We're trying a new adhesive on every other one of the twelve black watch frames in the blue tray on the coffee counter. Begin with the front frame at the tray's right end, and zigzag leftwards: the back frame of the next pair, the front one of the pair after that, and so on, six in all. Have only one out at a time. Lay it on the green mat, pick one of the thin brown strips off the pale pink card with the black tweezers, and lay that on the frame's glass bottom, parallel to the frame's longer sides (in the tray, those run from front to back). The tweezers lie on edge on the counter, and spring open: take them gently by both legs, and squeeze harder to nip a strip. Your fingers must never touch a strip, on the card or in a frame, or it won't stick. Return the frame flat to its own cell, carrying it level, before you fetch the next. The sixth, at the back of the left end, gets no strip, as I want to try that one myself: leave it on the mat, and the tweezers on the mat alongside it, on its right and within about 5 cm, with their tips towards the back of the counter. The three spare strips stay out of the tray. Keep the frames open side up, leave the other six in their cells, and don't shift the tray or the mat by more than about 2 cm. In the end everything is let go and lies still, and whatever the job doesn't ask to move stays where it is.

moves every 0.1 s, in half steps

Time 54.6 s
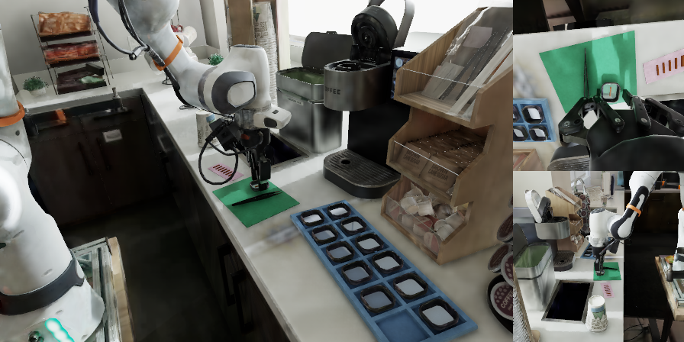C529 R494612433499600500469500595056e430472369

hold
hold
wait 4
R500498500501500498460
R500498500501500498460
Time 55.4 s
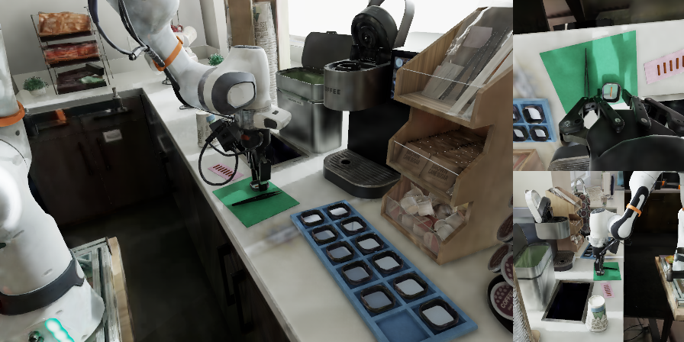C529 R494612433500600501469499595049e430472369

R498498499500500500460
R498498499498500499460
R498498499498500499460
R498498499500500500460
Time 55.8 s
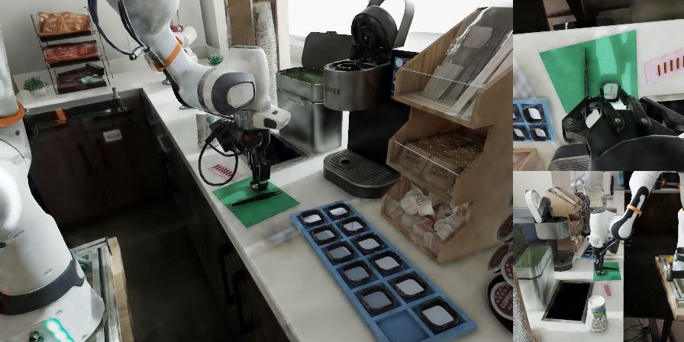C529 R494612433500600500469500595041e430472370

R498498499500500500460
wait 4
R499480502
R499460502
R500448500
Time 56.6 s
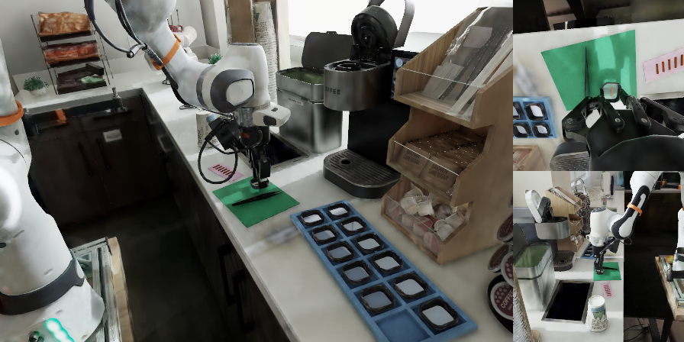C529 R495611433501600501469500595041e429471369

R497442498
R499448486
R502458473
R515474448500498507490
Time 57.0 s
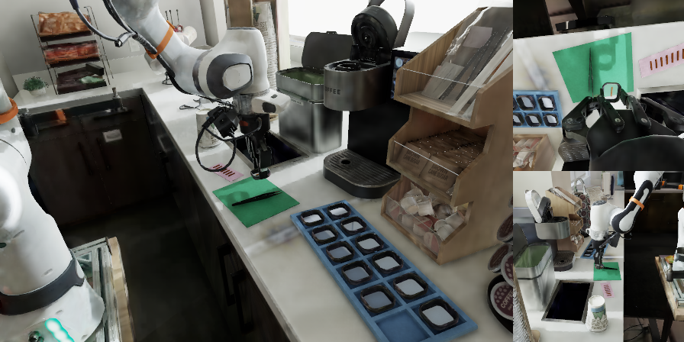C529 R496602431503600500470501595041e424469366

R525488427500498507490
R523496430500498507490
R526500425500498507490
R526500425500496507490
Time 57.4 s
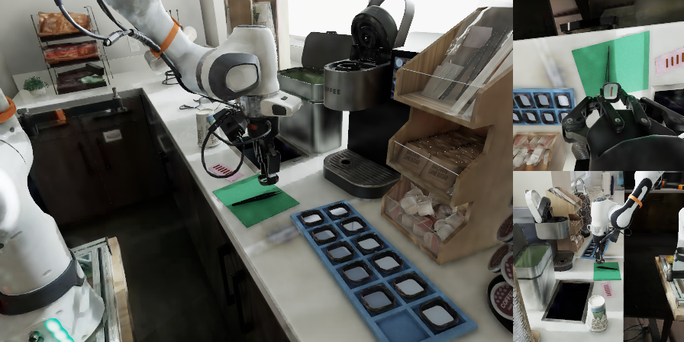C529 R501601422503600500470501595041e423468363

R529500420501496505490
R520498440501496505490
R521498438501496505490
R525498435503496507490
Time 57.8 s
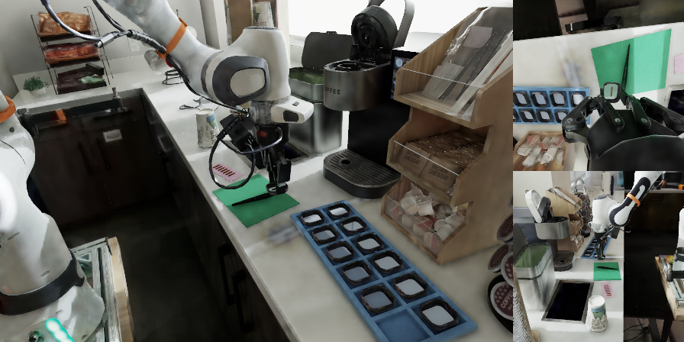C529 R506602410502600499470502595041e423467361

R529498424503496507490
R522498439503498507490
R524498437502498504490
R525498435502496504490
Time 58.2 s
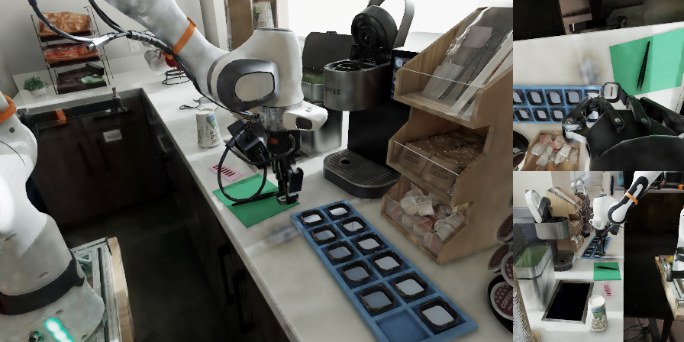C529 R511602401502600499470502595041e423467359

R531498425502496504490
R523498442504496505490
R528498438504496505490
R531500437504496505490
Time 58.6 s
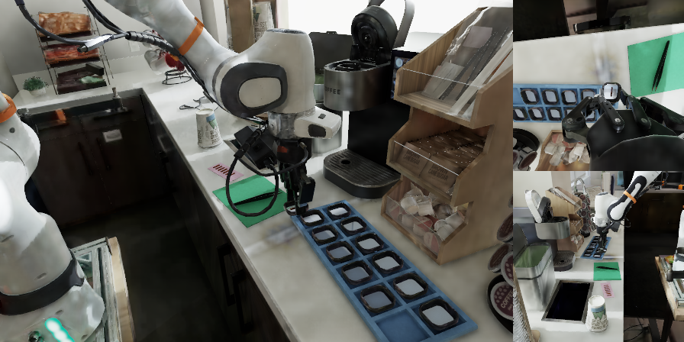C529 R515601389502600499470502595041e424467357

R537498427502496504490
R531498444502498504490
R535500442504498505490
R539502439504496505490
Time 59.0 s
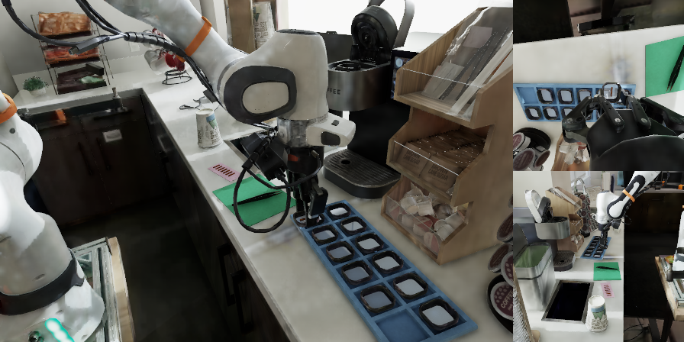C529 R519601378503600499470502595041e425467355

R545502429503496507490
R537506445503496507490
R541508443503496507490
R543510440503496507490
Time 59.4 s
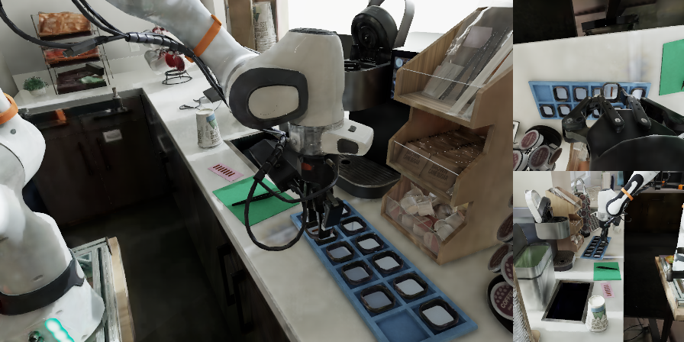C529 R523600369503600499470502595041e426468353

R549510429503496507490
R540510445505498508490
R542512441505498508490
R544512438505496508490
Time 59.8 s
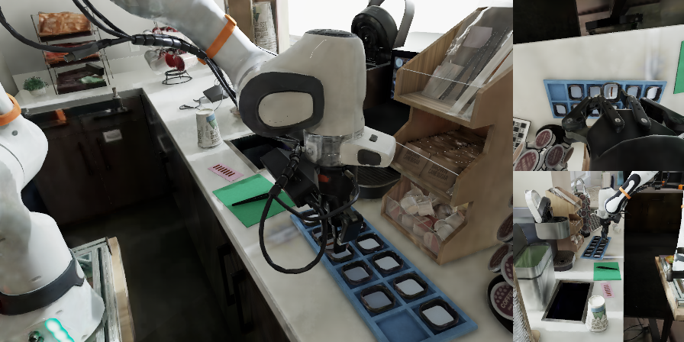C529 R529600358503600499470502595041e429469352

R550512428503496507490
R541512443503496507490
R542512441505496508490
R546512439505496508490
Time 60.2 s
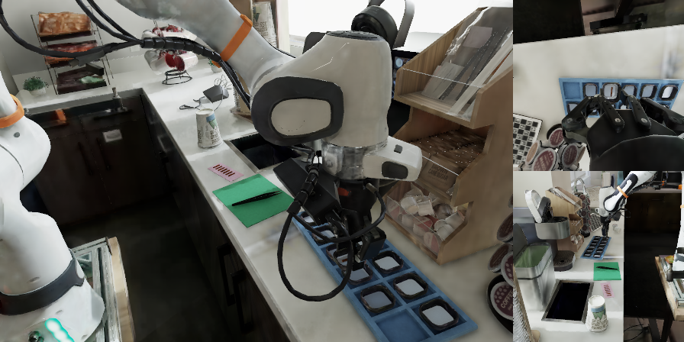C529 R533600349503600498470503595041e432470350

R551512426505496508490
R544512442505496508490
R545516441506496506490
R545518441506496506490
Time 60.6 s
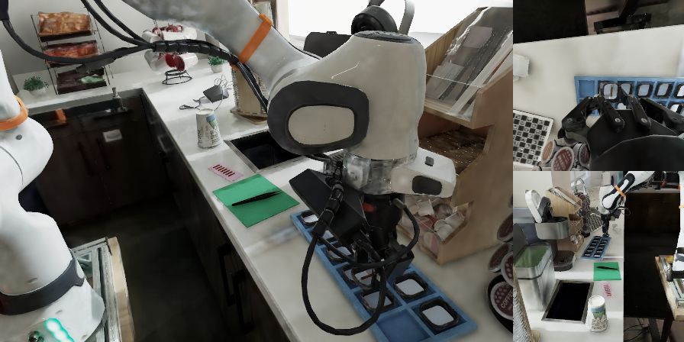C529 R538600338502600498470503595041e436472348

R544518442506496506490
R543524444506496506490
R538530453506496506490
R534534462506496506490
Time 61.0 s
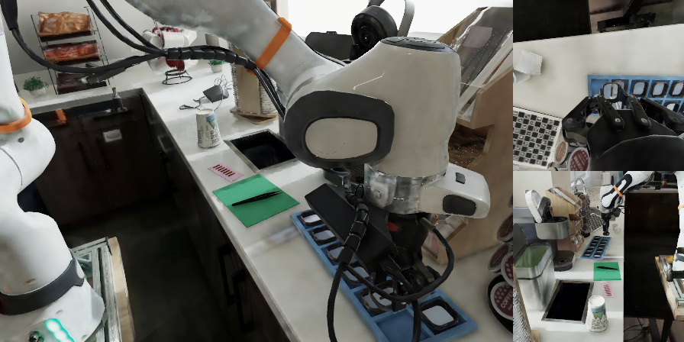C529 R542600329502600498470503595041e440474346

R527532474506496506490
R525532482506498506490
R522532487504498505490
R519532488504496505490
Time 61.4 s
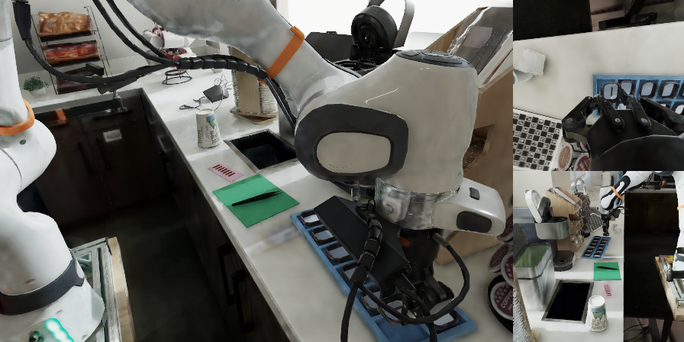C529 R544604326501600498470503595041e444476345

R518532490505496503490
R518528490505496503490
R517530491505496503490
R517532494506498501490
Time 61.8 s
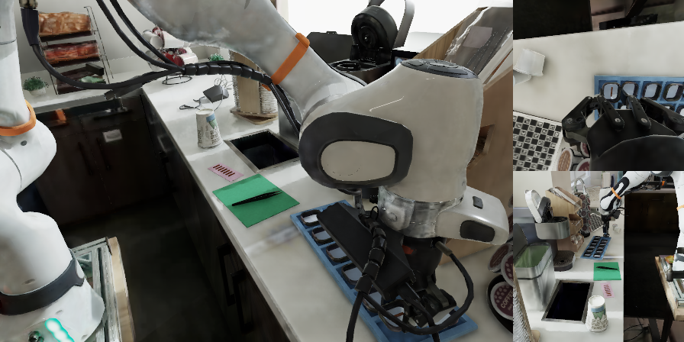C529 R545606325500600498470502595041e446478345

R516528496506498501490
R518524497506498501490
R518520497504496500490
R518518497504496500490
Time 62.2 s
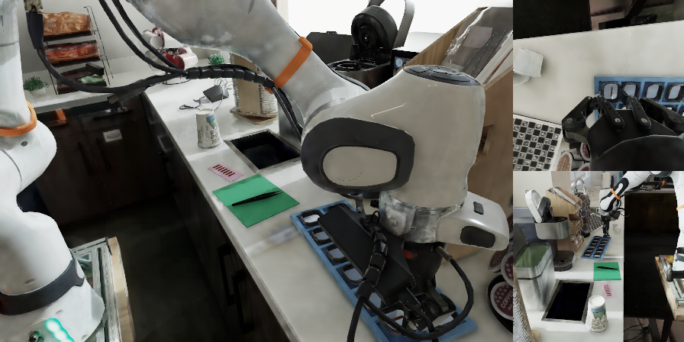C529 R545607325500600498470502595041e446478345

R517516499504496500490
R517516499504496500490
R514516499
R510512499
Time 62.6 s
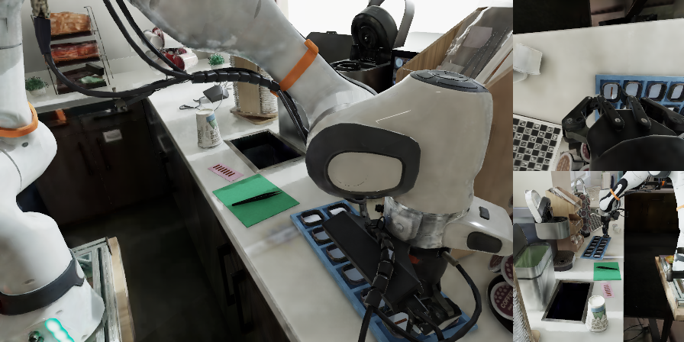C529 R546609324500600499469501595041e448479345

R506506501
R502500504
R500496504
R498496503
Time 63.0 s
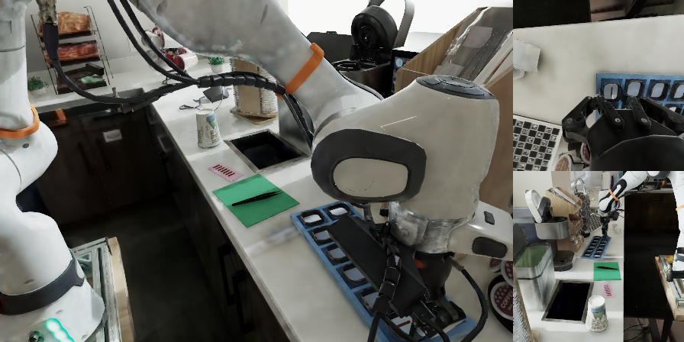C529 R547610324500600500468500595041e449480344

R496496502
R495496501
R494496499
R494496499
R495496501
R495496501
R495496501
R495500501
R495504501
R495508501
R495512501
R495514501
R495514501
R497512501
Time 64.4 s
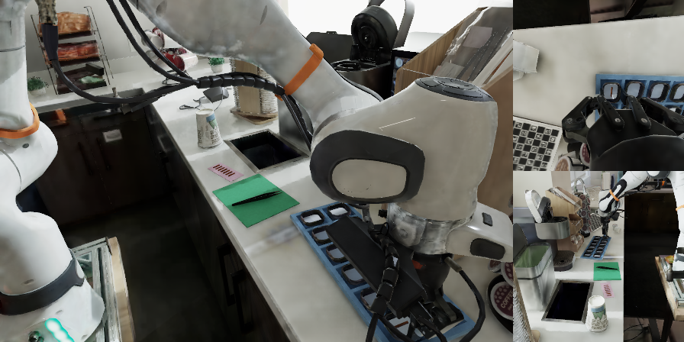C529 R547610324499600500468500595042e449480344

R500512500
R502510501
R502510501
R502510501
R503510499
R503508499
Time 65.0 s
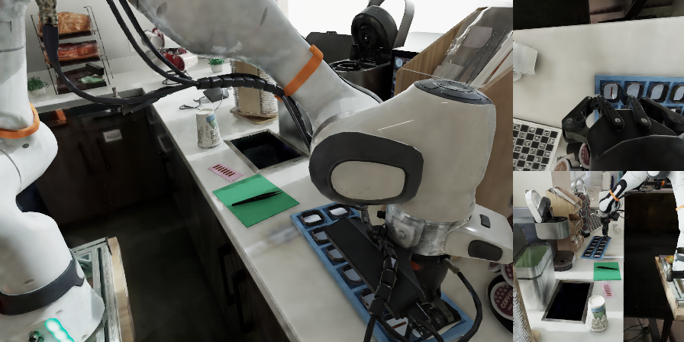C529 R546611325499600500468500595042e450481344

R504506498
R505504499
R505502499
hold
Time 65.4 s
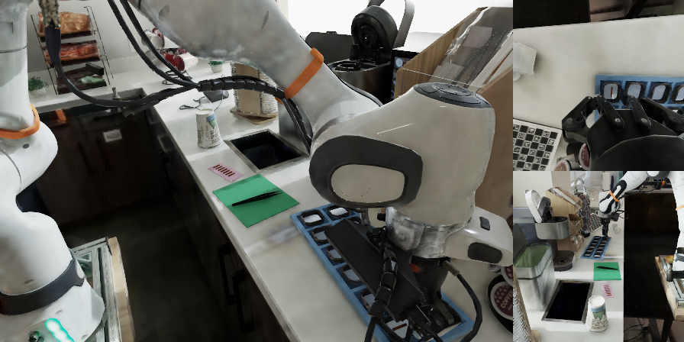C529 R546611324499600500468500595042e450481344

hold
hold
hold
R500498500500500500514
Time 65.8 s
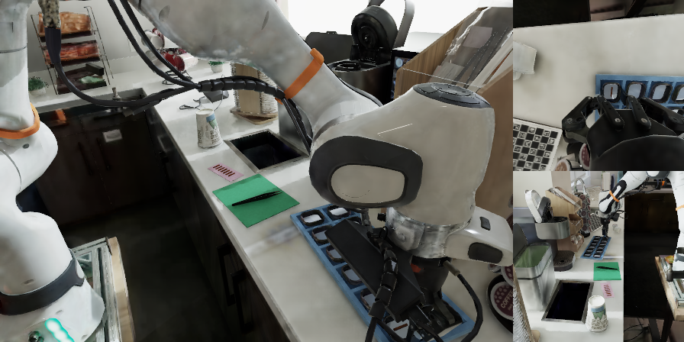C529 R547611324500600500468500595042e450481344

R500498500500500500508
R500496500500500500508
R500494500
R500480500
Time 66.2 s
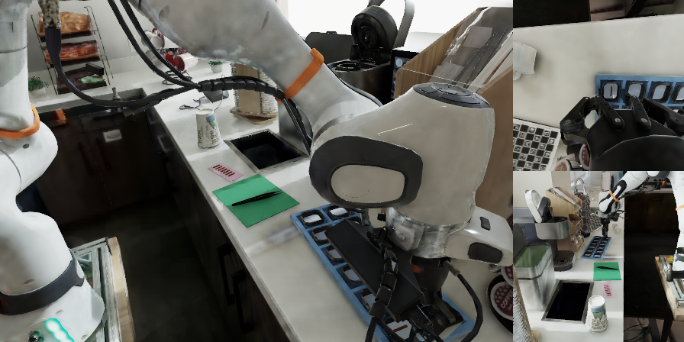C529 R547611324500600500468500595049e450481344

R500466500
R502456504
R500450507501500498500
R505456524503500499500
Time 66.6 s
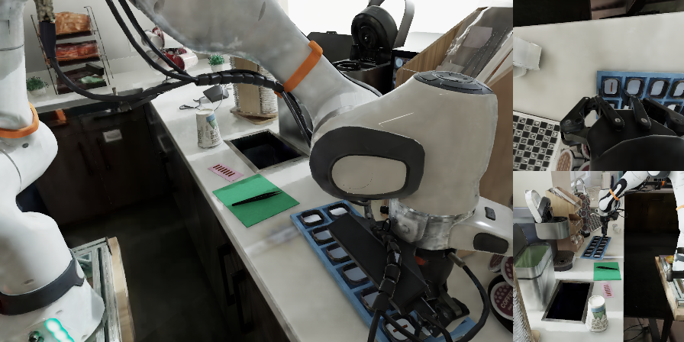C529 R549608324502600500468501595049e449480345

R509464540504500498500
R519474562505500496500
R525482571504502493500
R525488559503502495500
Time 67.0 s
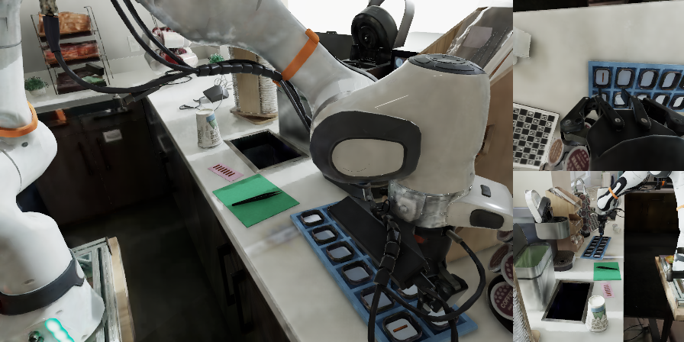C529 R551605331505600502467500594049e448479345

R525494552501504494500
R524500542501504494500
R522504537501504494500
R519506527
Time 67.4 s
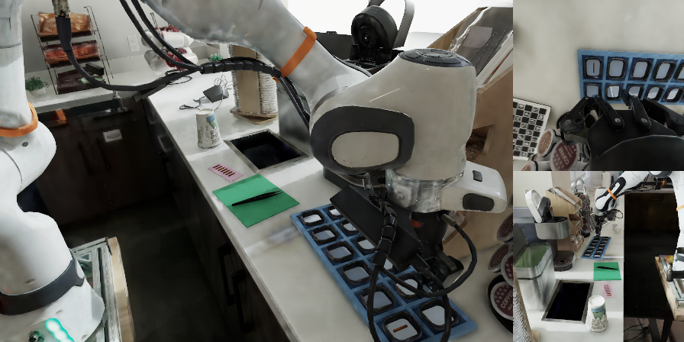C529 R555605339509600504467499594049e448479347

R514512523
R513514517499504497500
R513516517
R513516517
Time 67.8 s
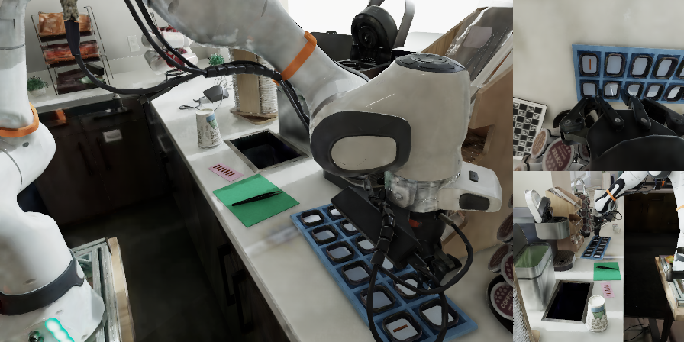C529 R556606341510599504467500594049e449480348

R511514516501504498500
R511514513
R510516511
R508512507
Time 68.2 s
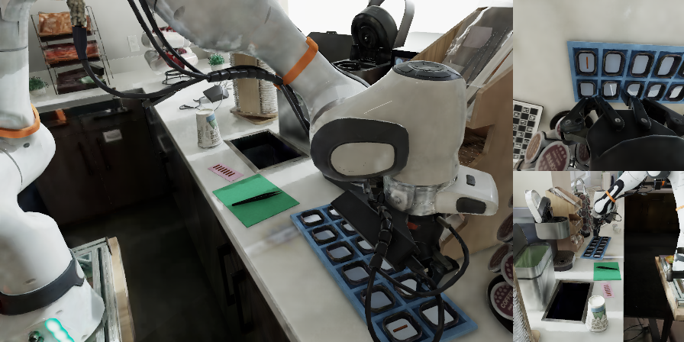C529 R557608342511599505468499595049e450481348

R508508507
R506504506
R507500504
R507500504
R507500504
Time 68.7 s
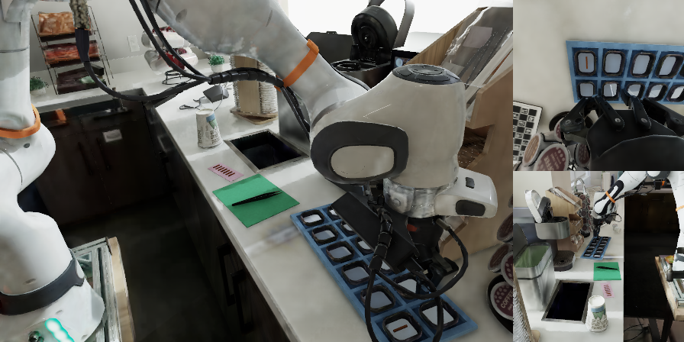C529 R557609343511599505468499595049e451481348

R507500504
R505500503
hold
hold
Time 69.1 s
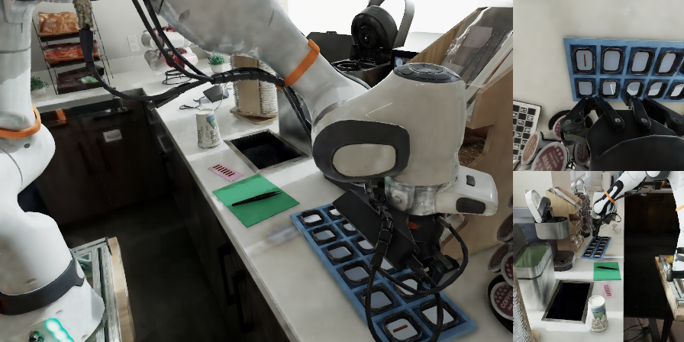C529 R558609344512599505469499595049e451482348

hold
R498500496
hold
hold
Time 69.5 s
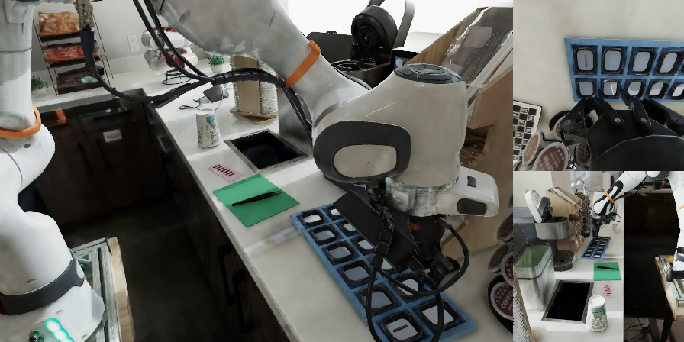C529 R558609343512599504469499595049e451482348

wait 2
R496504500500496500500
R497508498500492500500
R497512498500492500500
R497514498500494500500
R497514498
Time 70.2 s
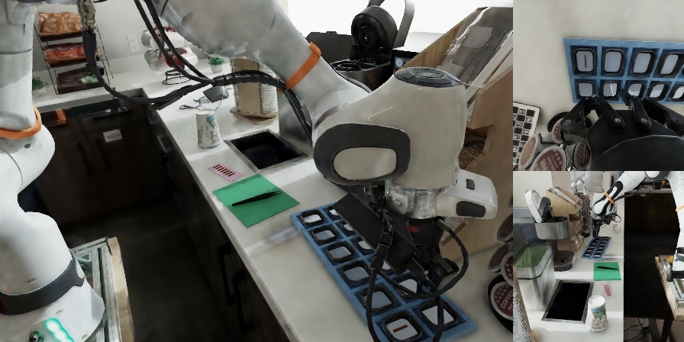C529 R557611343511599504468499595049e452482349

R499512497
R501508498
R503504499499494497500
R504502498499494497500
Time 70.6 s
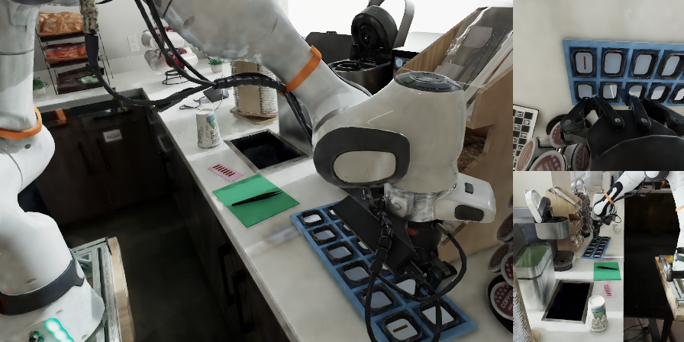C529 R557612343510599504468499595049e452483349

R504500498499494497500
hold
hold
hold
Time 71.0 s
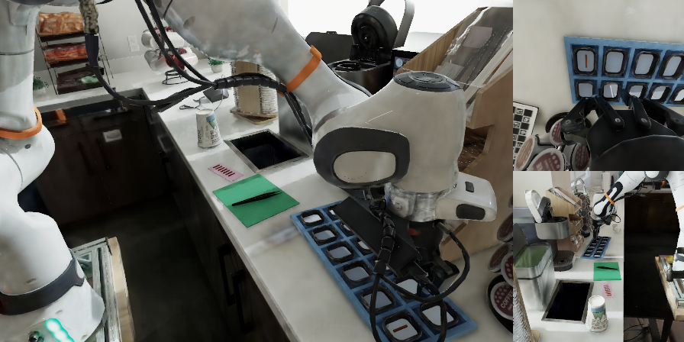C529 R558612343511599504466500594049e452483349

hold
hold
hold
hold
hold
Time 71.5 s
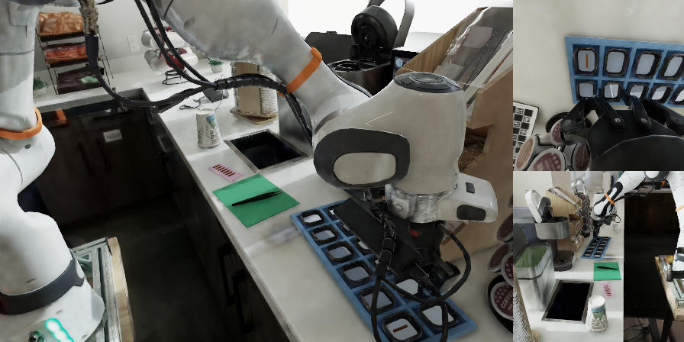C529 R558612343511599504466500594049e452483348

hold
hold
R497500501500500500460
R497500501500500500460
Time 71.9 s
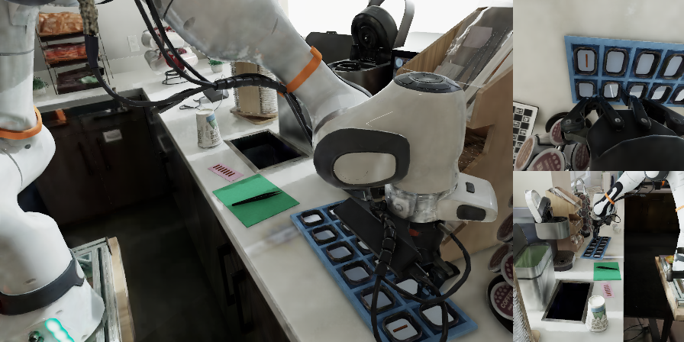C529 R558612343511599504466500594044e452483348

R497500501500500500460
R496502500500500500460
R496500500500500500460
R496500500500500500460
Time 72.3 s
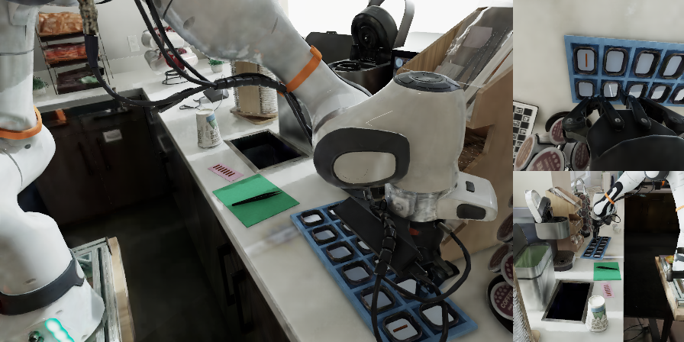C529 R558611343512599505466500594041e452483348

R496500500
R496500500
R496500500
R496502500
R496482500
R494464499
R493450500
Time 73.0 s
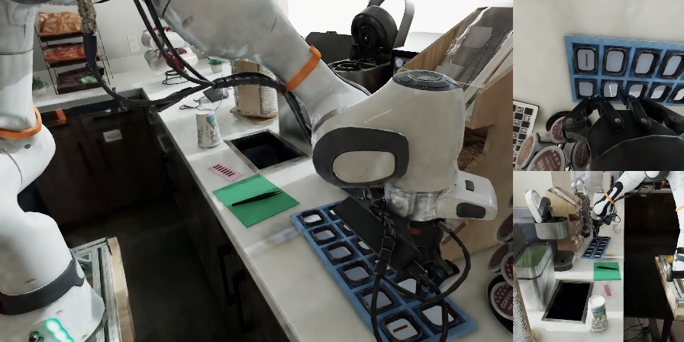C529 R558610343512599505466500594041e452482348

R493438500
R480440514
R467448527
R451462550499502506490
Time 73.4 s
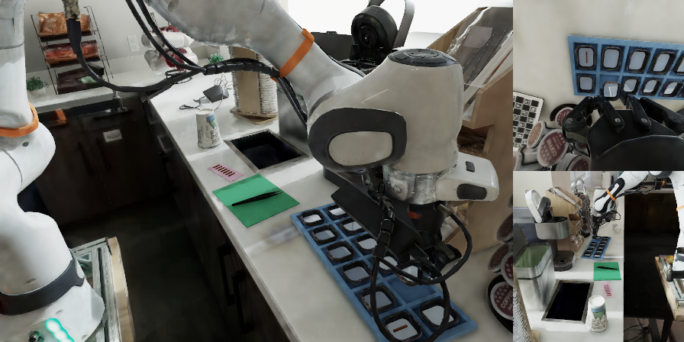C529 R558605344514599505465500594041e448480348

R438474568499502506490
R440480569499504506490
R438484573497504505490
R439484571496506502490
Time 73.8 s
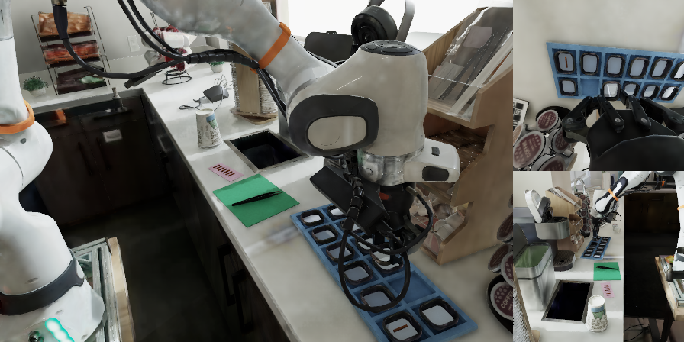C529 R550603356511599506464499593041e443476351

R438484573497506501490
R450484556498506499490
R450482556498506499490
R448482560498506499490
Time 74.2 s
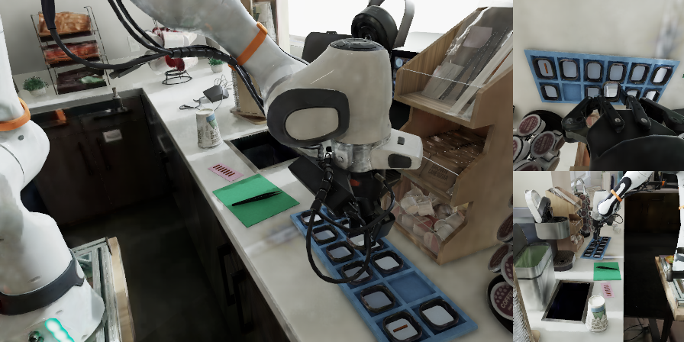C529 R542603366511599506465498594041e438473353

R445484569497506498490
R455484557497506498490
R452484560497506498490
R452482560498506499490
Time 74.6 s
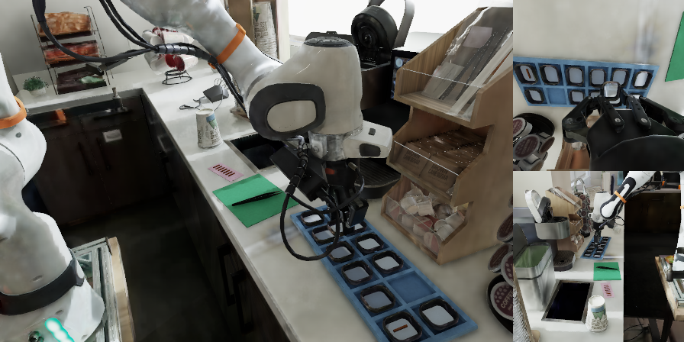C529 R536603375511599505465499594041e434471355

R447484569498506499490
R457484556
R456484558498506499490
R454484561498506499490
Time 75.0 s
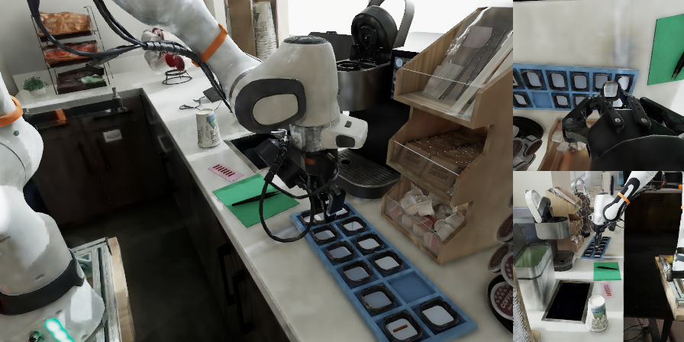C529 R528603386510599506466498594041e430469357

R450484568497506498490
R459484557497506498490
R458484559498506499490
R456484562499506497490
